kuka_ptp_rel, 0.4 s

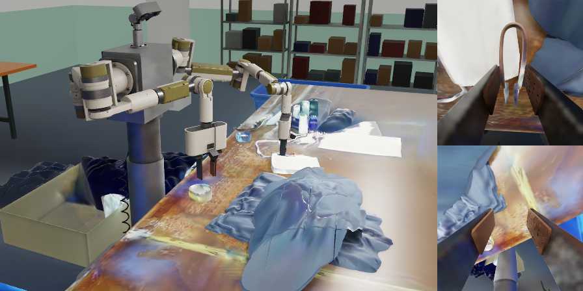R joints 5 42 -117 -85 -92 -78, 400 -302 243, 0 0 -100, -56 -83 0, 45. L joints 12 49 -89 -82 83 -55, 522 354 105, -2 0 -100, 12 -99 0, 31. Camera 940 -1679 883, -32 88 -34, 94 34 0

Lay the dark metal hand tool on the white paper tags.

R: GRIP(44.0)
L: PTP_REL {A1 1.46, A2 1.47, A3 12.66, A4 -0.64, A5 -2.66, A6 4.50}
L: GRIP(0.0)
